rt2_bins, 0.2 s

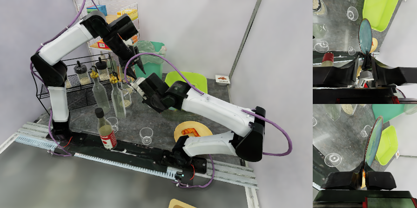R 150 -151 202, 69 38 -62, 72 -44 54, 5. L 196 -52 322, 43 -34 -84, 29 -83 48, 40. Camera -359 -259 682, 72 17 -68, 23 -97 0

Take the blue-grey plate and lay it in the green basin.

0 138 134 136 122 127 146 255 138 134 152 128 100 104 132
